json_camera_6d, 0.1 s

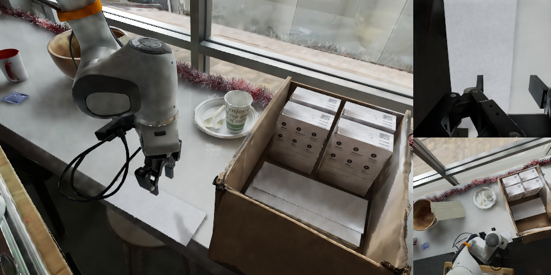R -109 110 677, -5 77 64, 49 -54 69, 58. Camera 603, 2 -74 -68
{"arm": {"position": [-0.109, 0.110, 0.677], "rotation": [-0.870, -0.347, 0.351, 0.491, -0.536, 0.686], "gripper": 0.058}}

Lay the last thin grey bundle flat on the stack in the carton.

{"arm": {"position": [-0.113, 0.100, 0.677], "rotation": [-0.866, -0.360, 0.346, 0.495, -0.531, 0.687], "gripper": 0.058}}
